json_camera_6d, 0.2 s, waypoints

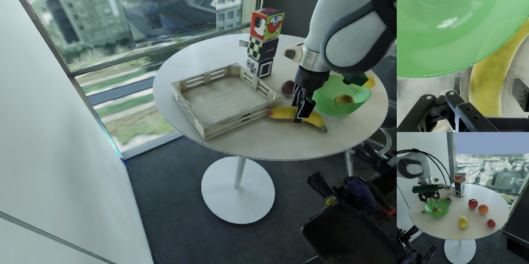R 314 -59 612, 7 68 73, -21 72 -66, 66. Camera 449, -7 -68 -73
{"arm": {"position": [0.314, -0.059, 0.612], "rotation": [0.975, 0.104, -0.195, -0.209, 0.722, -0.659], "gripper": 0.066}}

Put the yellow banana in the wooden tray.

{"arm": {"position": [0.312, -0.060, 0.617], "rotation": [0.977, 0.099, -0.189, -0.201, 0.722, -0.662], "gripper": 0.066}}
